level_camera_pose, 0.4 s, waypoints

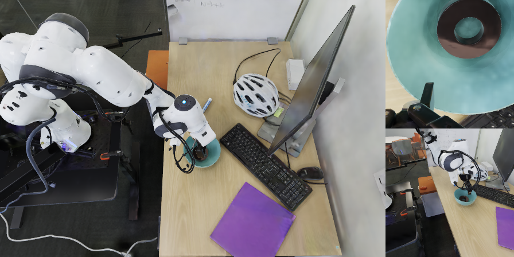R 65 1005 425, 25 97 -4, 18 -1 98, 88. Camera 1104, 0 89 45, 100 0 0
R516751356525597496518499598088

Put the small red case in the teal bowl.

R490743390513599504514494599088
